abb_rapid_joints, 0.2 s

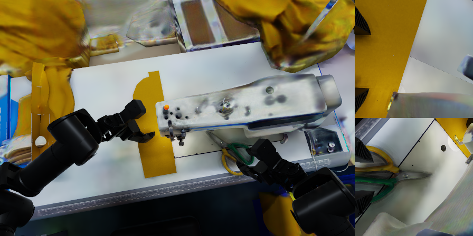R joints 81 -56 -73 -142 -52 47 31, 278 -393 61, 42 32 -85, 61 -79 0, 44. L joints -55 20 -60 -102 38 72 -18, 467 -89 6, 20 -56 -81, -94 -33 -1, 81. Camera 187 -150 955, 29 -5 -96, -17 -99 0
T_ROB_R: MoveAbsJ [81.2,-55.7,-73.1,-141.5,-52.4,47.1,31.3], vmax, fine, tool0;
T_ROB_R: g_MoveTo 44.3;
T_ROB_L: MoveAbsJ [-55.2,20.0,-59.8,-101.6,38.4,72.2,-17.6], vmax, fine, tool0;
T_ROB_L: g_MoveTo 80.6;

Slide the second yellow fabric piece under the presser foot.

T_ROB_R: MoveAbsJ [81.0,-56.4,-72.2,-141.3,-52.7,47.2,30.1], vmax, fine, tool0;
T_ROB_R: g_MoveTo 45.3;
T_ROB_L: MoveAbsJ [-55.6,19.9,-59.3,-102.2,38.9,73.5,-17.4], vmax, fine, tool0;
T_ROB_L: g_MoveTo 79.8;
